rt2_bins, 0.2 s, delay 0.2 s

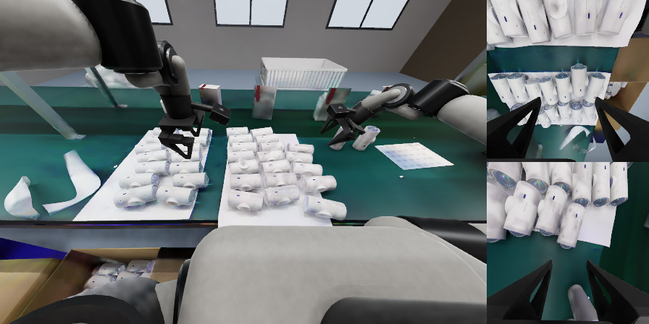R 476 -250 96, 13 44 -89, 96 17 22, 57. L 355 200 153, 3 1 -100, -100 1 -3, 89. Base. Camera 62 61 390, 69 -1 -72, 0 -100 2

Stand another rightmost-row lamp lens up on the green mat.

0 127 132 129 140 141 114 92 128 128 128 128 128 128 2 128 128 128
